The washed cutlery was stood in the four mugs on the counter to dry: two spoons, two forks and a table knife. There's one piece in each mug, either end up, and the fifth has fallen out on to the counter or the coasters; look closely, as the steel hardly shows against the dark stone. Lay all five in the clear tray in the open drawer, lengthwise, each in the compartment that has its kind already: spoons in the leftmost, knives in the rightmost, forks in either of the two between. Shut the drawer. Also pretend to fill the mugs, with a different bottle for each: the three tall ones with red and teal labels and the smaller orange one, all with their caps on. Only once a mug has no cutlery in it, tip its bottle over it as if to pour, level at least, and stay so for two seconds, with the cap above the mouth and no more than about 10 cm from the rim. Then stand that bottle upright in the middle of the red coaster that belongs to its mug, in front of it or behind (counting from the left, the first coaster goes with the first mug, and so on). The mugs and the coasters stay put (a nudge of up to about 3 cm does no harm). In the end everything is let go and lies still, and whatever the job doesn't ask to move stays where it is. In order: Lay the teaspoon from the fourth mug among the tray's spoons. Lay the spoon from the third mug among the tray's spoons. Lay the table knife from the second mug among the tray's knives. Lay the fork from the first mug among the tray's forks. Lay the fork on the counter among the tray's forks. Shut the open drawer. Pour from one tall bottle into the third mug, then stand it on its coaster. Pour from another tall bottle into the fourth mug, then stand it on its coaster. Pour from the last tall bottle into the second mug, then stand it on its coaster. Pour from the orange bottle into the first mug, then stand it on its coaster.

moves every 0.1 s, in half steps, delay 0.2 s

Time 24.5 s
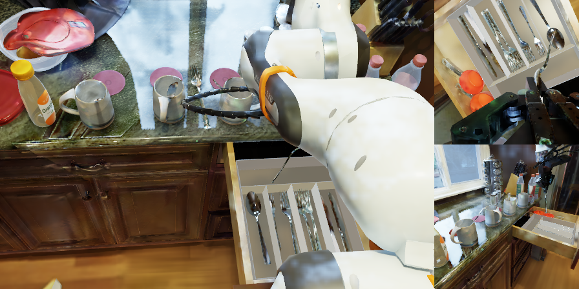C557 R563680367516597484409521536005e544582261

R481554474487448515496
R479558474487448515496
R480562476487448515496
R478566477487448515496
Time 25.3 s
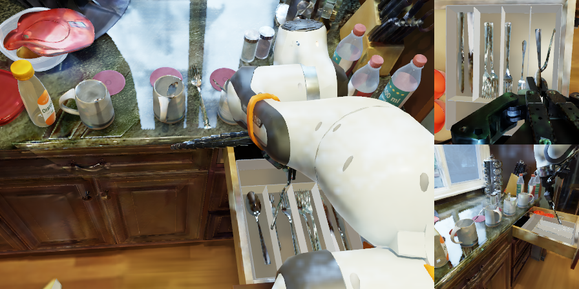C557 R557696353515595472402510483005e545582263

R488584484487454510496
R496592491494466507496
R500598496499478503496
R504582503503488501496
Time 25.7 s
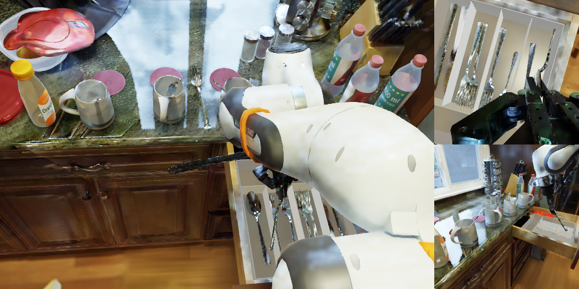C557 R554705348515593466407502463005e545583266

R504582503503492501496
R503584505504494500496
R505586506504496500496
R505588506
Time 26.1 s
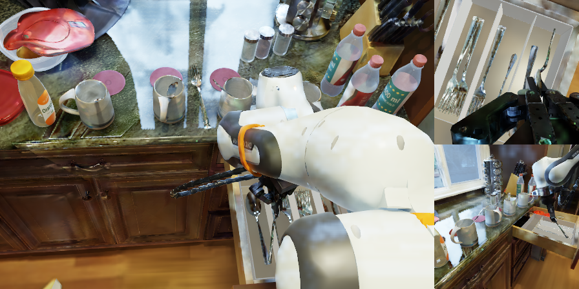C557 R554718345516592465410499456005e547584272

R500586522
R494582538505500497496
R488578550505500497496
R484570556
